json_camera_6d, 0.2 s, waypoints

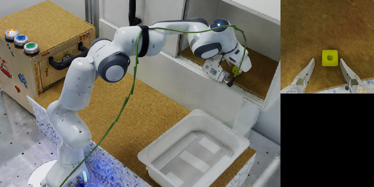R 428 -117 1703, 40 44 80, 58 56 -59, 54. Camera 1279, 5 -76 -65
{"arm": {"position": [0.428, -0.117, 1.703], "rotation": [0.711, -0.702, 0.029, 0.578, 0.561, -0.593], "gripper": 0.054}}

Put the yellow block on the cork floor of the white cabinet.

{"arm": {"position": [0.428, -0.117, 1.700], "rotation": [0.705, -0.709, 0.038, 0.587, 0.552, -0.592], "gripper": 0.056}}
